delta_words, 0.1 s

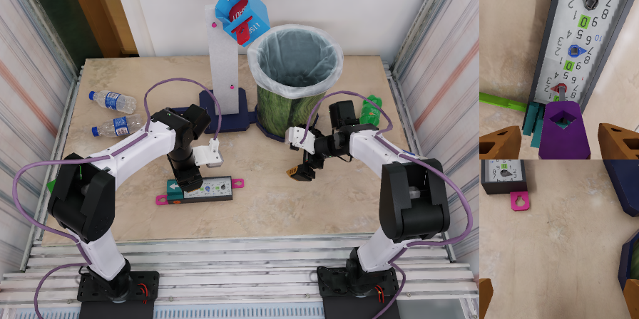R 142 858 498, -70 69 19, 13 -14 98, 93. L -144 867 437, 1 100 1, 37 1 -93, 50. Camera 967, 0 87 49, 100 1 0

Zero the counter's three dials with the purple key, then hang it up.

R right 0 open 1 L left 2 up 1 near 2 tipnear 1 open 1
